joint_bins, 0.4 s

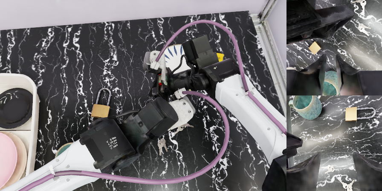R joints 17 101 81 -40 -55 -41, 337 -69 184, 3 87 -50, 96 -16 -22, 61. L joints -61 104 97 -48 -19 11, 272 -45 214, 56 -32 -77, -79 -48 -38, 21. Camera 55 -33 847, 41 -2 -91, -9 -100 -1

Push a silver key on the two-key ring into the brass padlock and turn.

128 129 131 126 128 127 175 128 132 122 131 150 180 61
